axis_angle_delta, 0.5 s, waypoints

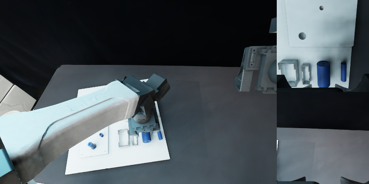R 342 -253 233, 74 -1 -67, -1 -100 1, 73. L 244 40 63, 15 2 -99, 20 -98 1, 49. Camera 90 9 561, 56 12 -82, 7 -99 -9

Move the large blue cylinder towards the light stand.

right position: 0.0 0.0 0.0; rotation: 0.41 0.90 -0.14 0.1; gripper: 7.3
left position: 0.8 0.0 -1.8; rotation: 0.38 -0.77 0.52 2.1; gripper: 4.9
